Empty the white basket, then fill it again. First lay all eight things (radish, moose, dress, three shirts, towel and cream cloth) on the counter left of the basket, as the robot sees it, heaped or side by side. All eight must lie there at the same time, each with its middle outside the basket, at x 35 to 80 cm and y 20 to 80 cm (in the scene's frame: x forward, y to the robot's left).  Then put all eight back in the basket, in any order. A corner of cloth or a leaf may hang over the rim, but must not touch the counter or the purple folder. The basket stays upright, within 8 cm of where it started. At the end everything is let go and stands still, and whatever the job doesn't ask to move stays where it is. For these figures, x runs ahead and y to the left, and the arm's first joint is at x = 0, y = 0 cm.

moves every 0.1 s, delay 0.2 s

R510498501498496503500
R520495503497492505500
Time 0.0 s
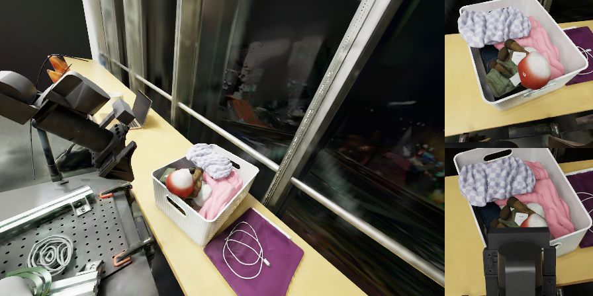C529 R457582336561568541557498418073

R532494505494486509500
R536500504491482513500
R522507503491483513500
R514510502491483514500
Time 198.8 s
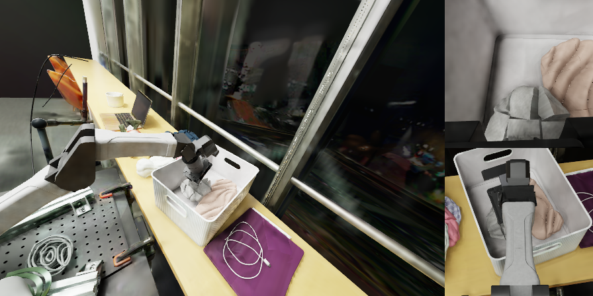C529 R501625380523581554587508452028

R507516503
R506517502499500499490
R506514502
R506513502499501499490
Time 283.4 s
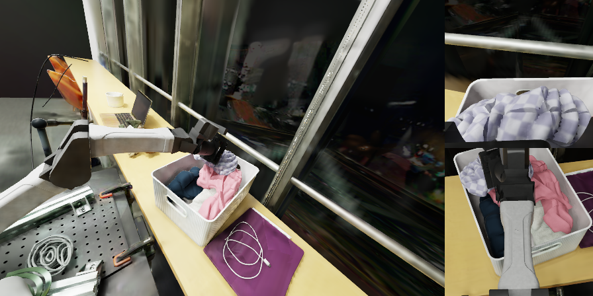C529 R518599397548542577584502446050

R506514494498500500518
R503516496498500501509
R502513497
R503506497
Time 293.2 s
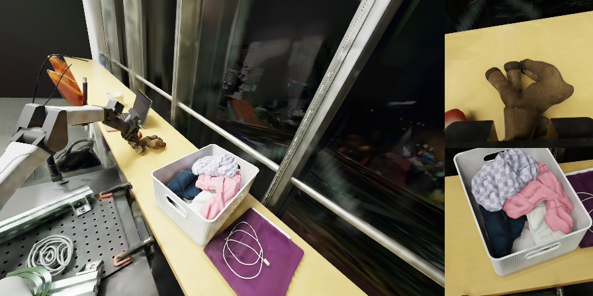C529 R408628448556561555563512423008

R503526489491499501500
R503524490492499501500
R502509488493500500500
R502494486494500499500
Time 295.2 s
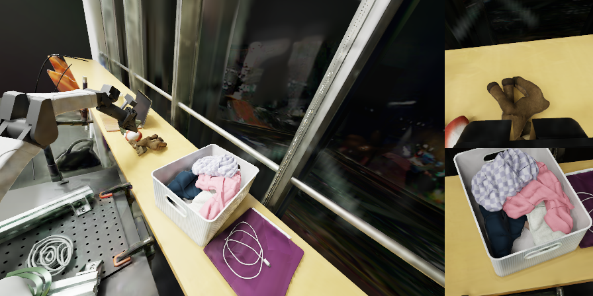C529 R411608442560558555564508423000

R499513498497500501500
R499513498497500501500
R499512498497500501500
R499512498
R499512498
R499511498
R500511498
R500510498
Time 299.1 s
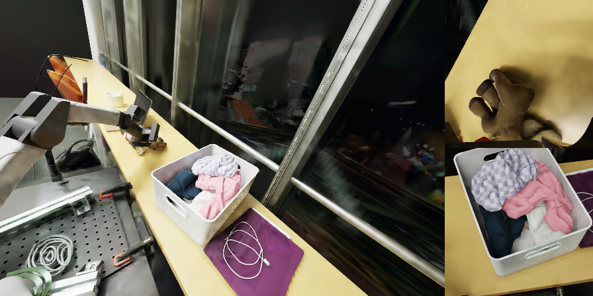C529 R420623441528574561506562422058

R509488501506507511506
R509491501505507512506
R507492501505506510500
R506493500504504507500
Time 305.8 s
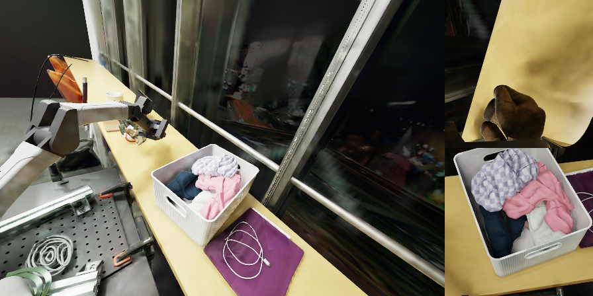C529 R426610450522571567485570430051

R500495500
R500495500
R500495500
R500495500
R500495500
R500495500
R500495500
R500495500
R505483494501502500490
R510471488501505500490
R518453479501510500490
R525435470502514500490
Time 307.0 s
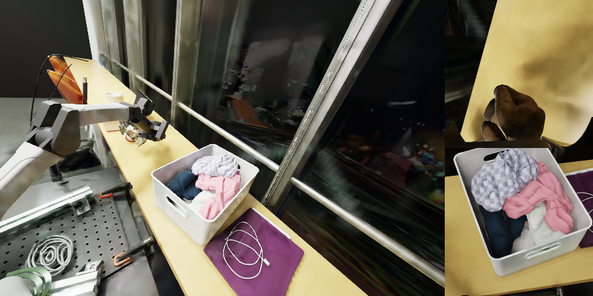C529 R426612449522572566485569430051

R532425462503517500490
R525439470503514499490
R526445468502514500490
R524463466499514502490
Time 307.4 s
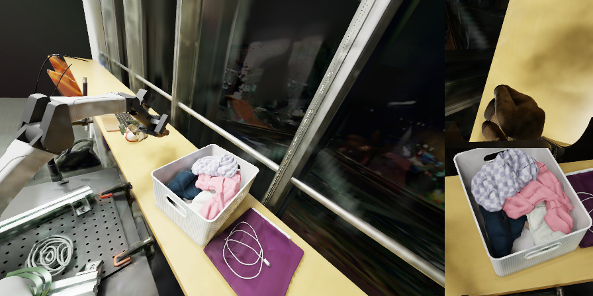C529 R432598443529571564479570432050

R525475461496515503490
R528478457495516504490
R520483467496512503490
R520487466496512503490
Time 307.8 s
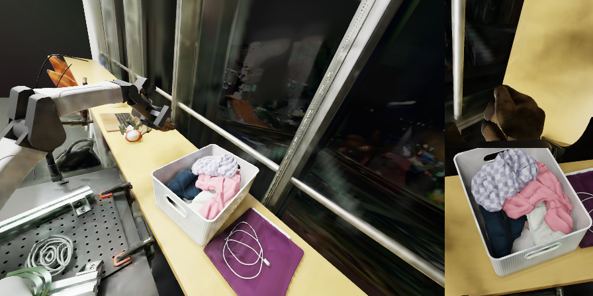C529 R440586435537570561471572436050

R521489464496512504490
R524489458496513504490
R519490465497511504490
R521494463498512503490
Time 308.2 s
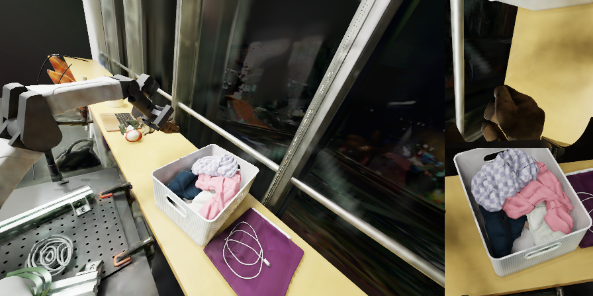C529 R447583427542572555463569438050

R521498463498512503490
R523500460498513503490
R520495471500510501490
R523492470501511501490
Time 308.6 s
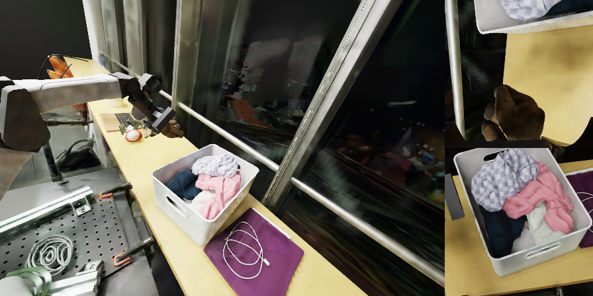C529 R454582416546575548455566440050

R523492469501511500490
R526492464501513501490
R521492472502511500490
R522492471502511500490
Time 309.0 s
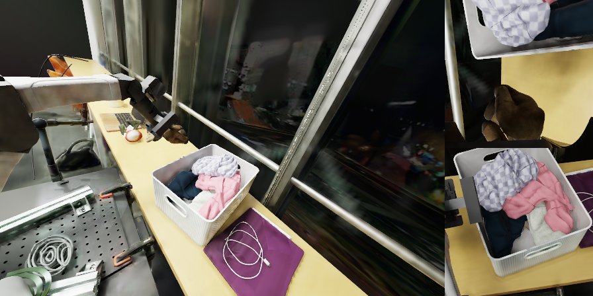C529 R461582407549576542448564443050

R522494469502511500490
R525494465501512501490
R521494472501510500490
R522493471501511500490
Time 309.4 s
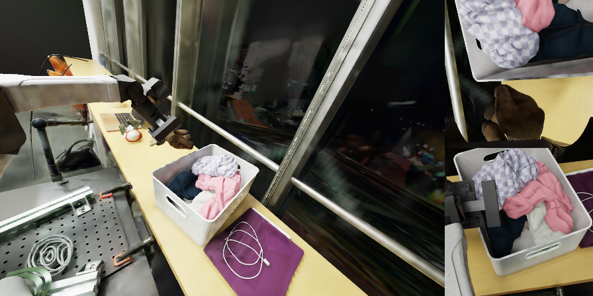C529 R468582398553577536443564449049

R520495468501511501490
R523496464501512501490
R518496470501510501490
R520496469501511501490
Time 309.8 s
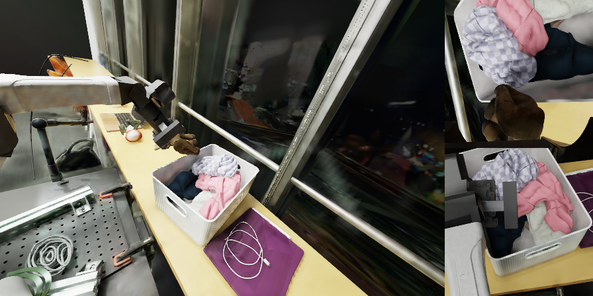C529 R476582390556577531438564454049

R519496468501511501490
R522497463500512501490
R517497469500510501490
R518497468500511501490
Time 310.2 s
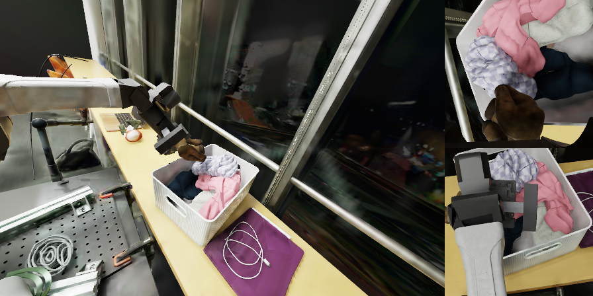C529 R484581381559577526434564461049

R517497467500511502490
R520497463500512502490
R515497469500510502490
R516502469500510502490
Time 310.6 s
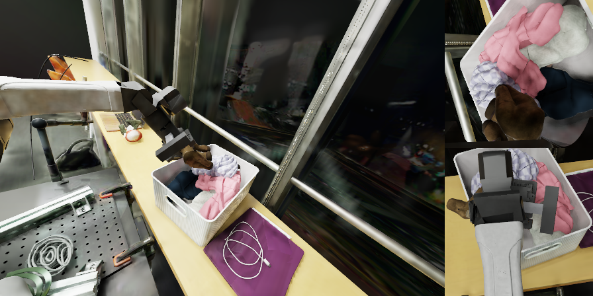C529 R491581373561577520430564468049

R517506470500510503490
R517510471500510503490
R514524476500508505490
R509535484499506506490
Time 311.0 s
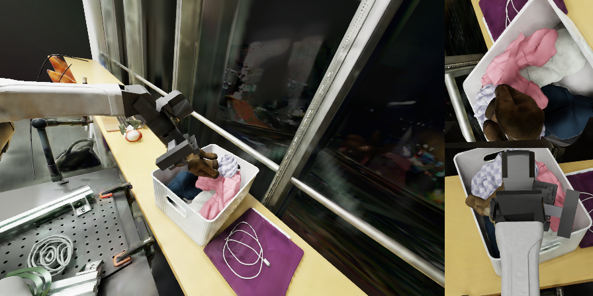C529 R498582363562577514427563475049

R503541493499503506490
R501537499500501505490
R503530501501501503490
R504524501
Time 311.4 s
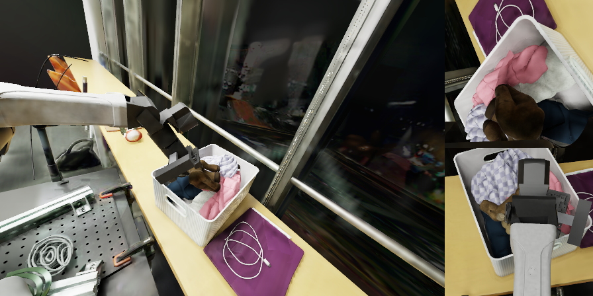C529 R500590357559580509423559477048

R504519501
R503519500
R502519499
R501520499
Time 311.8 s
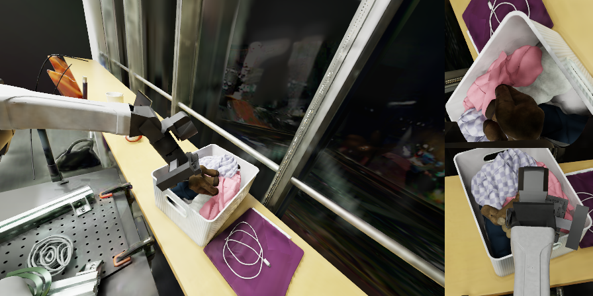C529 R501595358559580509423559477048

R501521498501501503490
R500523498501502503490
R500524498500502503490
R501523497500502503490
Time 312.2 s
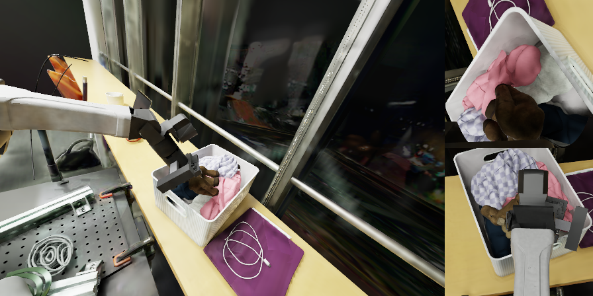C529 R501596358560580510423560478048

R500523496499502504490
R500522496499502504490
R499522495499502505490
R499521495499502505490
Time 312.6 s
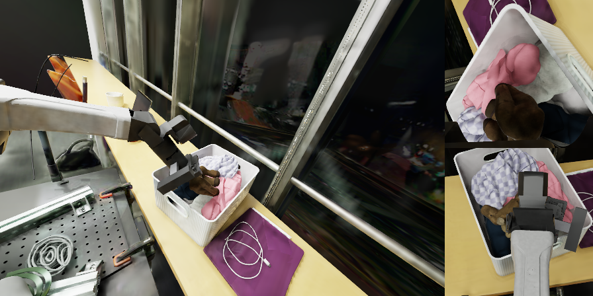C529 R502596359561579511424562478048

R499522495498502505490
R499521494498502505490
R498520494498502505490
R498519494497502505490
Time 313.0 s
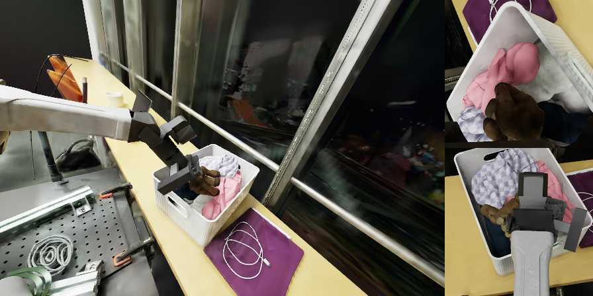C529 R502597359561578512424562479048

R497518493497502505490
R497518493497502505490
R497518493496501505490
R497517493496501505490
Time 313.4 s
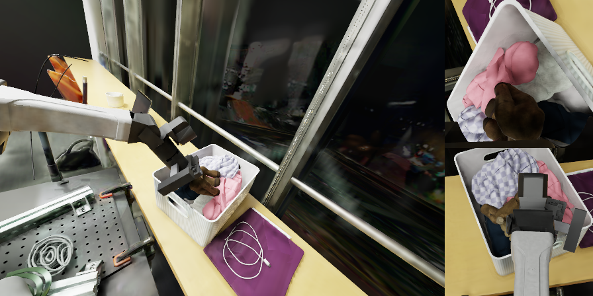C529 R502597360561578513424562480048

R497517492496501505490
R497517492496501505490
R497516493496501505490
R497516493496501505490
R497516493496501505490
R497516492496501505490
R497516492496501505490
R497516492496501505490
R497516492496501504490
R497515492496501504490
R497515492496501504490
R497515492496501505490
R497514492496501504490
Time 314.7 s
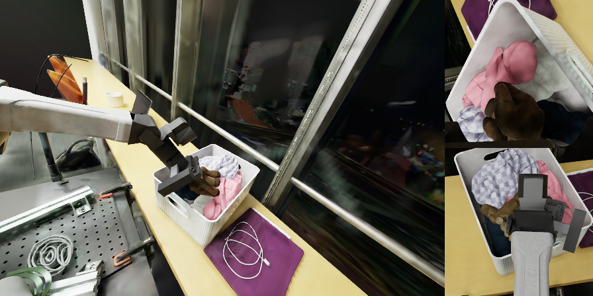C529 R502598360561578513424562480048

R497514492496501504490
R497514492496501504490
R497514492496502504527
R498514492496502504527
R498514492496502504526
R499505495497501502505
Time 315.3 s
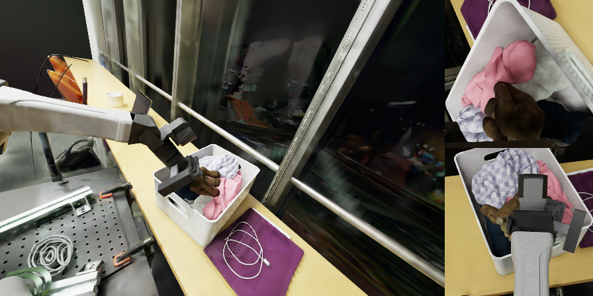C529 R502599359560579513424561480058

R499486503
R500500500500500500500
R500500500
hold
